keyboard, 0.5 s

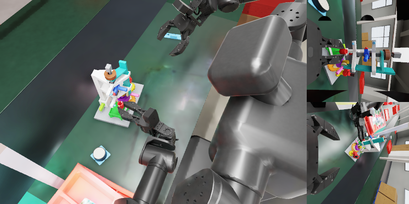R 40 696 702, -63 71 -32, -45 0 89, 108. L -132 795 460, -80 21 57, 58 -1 81, 25. Camera 886, 0 85 52, 100 0 0

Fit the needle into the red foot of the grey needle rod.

L> a1 f2 w4 q2 x25
